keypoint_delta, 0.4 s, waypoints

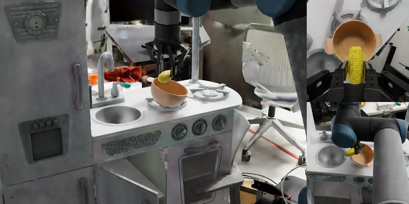R 39 423 1363, -1 99 14, 92 6 -39, 29. Camera 835, 0 36 93, 100 0 0

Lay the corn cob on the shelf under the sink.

R523547319480480529428479577
